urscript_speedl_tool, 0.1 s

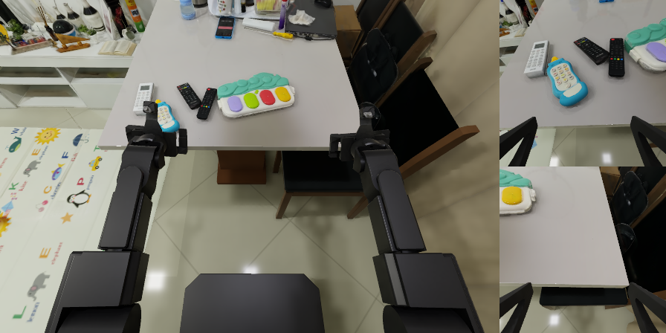R 299 508 394, 10 53 84, 99 -16 -1, 99. L -235 497 399, -6 51 86, 99 11 1, 99. Base. Camera 611, 1 87 50, 100 -1 0

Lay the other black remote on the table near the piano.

speedl(in_tool([0.000, 0.000, 0.000, 0.00, 0.00, 0.00]), a=5) # right
rq_move(3) # right
speedl(in_tool([0.000, 0.000, 0.000, 0.00, 0.00, 0.00]), a=5) # left
rq_move(2) # left
set_base([0.049, -0.011, 0.00])
